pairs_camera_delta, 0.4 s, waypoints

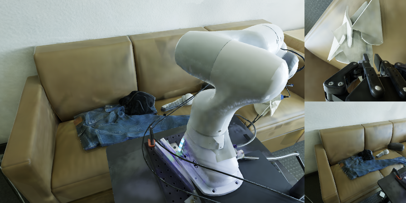R 722 -37 1252, 38 41 83, -89 -7 44, 21. Camera 918, 0 -76 -65

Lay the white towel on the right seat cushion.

position x=-11 y=-25 z=-24 rotation rx=+0.6 ry=+0.1 rz=-0.2 grip=+60
